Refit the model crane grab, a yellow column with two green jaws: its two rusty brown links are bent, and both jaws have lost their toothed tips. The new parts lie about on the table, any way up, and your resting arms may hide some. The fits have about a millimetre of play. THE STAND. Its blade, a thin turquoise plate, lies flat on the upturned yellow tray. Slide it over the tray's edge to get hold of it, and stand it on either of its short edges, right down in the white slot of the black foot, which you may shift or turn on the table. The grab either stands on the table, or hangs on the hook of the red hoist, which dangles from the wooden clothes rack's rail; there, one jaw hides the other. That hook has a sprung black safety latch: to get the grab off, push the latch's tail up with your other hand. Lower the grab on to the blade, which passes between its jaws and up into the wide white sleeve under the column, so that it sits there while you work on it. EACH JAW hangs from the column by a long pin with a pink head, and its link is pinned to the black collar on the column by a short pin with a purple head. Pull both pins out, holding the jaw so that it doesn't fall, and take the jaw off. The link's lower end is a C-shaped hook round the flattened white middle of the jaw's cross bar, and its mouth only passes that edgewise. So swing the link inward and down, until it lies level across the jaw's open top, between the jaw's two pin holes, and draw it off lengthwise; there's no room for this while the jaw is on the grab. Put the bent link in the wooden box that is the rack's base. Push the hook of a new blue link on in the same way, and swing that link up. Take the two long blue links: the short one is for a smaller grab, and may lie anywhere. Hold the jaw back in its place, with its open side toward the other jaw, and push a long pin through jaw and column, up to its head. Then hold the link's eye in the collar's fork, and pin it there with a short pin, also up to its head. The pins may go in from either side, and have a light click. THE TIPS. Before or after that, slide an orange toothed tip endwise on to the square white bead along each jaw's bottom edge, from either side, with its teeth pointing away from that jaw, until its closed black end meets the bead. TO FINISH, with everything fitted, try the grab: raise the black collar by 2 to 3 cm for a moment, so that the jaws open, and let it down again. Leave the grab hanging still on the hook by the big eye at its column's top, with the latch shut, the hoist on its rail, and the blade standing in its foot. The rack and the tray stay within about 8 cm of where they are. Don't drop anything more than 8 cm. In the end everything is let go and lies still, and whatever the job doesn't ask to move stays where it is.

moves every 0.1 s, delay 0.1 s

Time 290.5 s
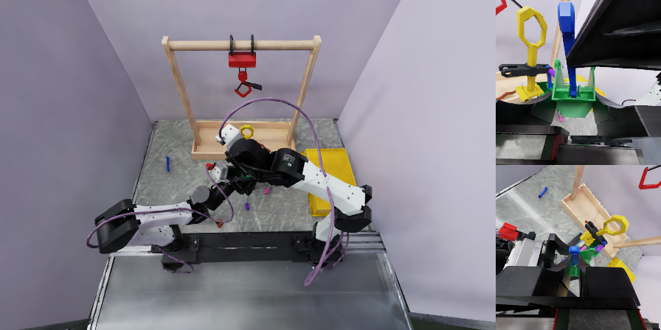C559 R494649350454555570570473566012 L506667350570471566556465425070

R499494501
R499494501
R499495501
R499495500
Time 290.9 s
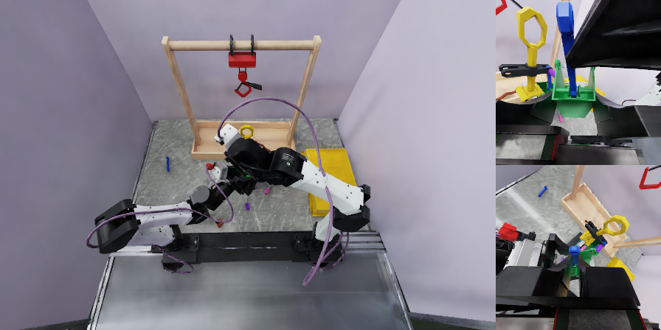C559 R493649350455555570570473566012 L506667350570471566556465425070

R499495501
R500496501
R500497501 L500502501
R500498501 L501502501
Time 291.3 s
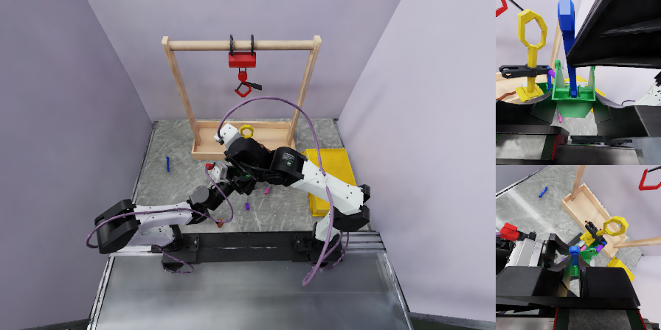C559 R493648350455555570570473567012 L506667350570470565556465425070

R500498501 L501502501
R500498501 L501502500
R500498501 L501502501
L501502501
L500502501
L500502500
L500502500
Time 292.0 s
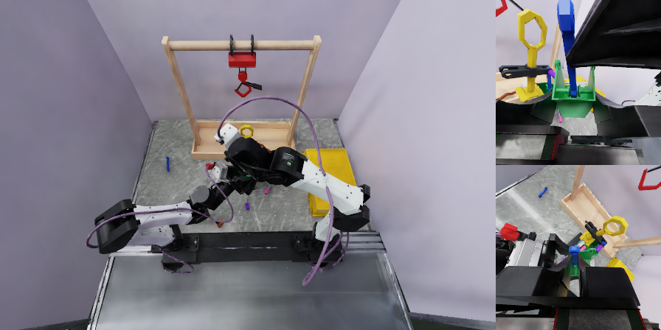C559 R493648350455555570570473566012 L506666350570471565556465425070

L500503500
L500502500
L500502500
L500502500
L500502501
L500502500
R499499500500500501520 L500502500
R499499500500500501520 L500502500
R503501500500501500518 L500502500
R510504501500502496500
R514500494500502496500
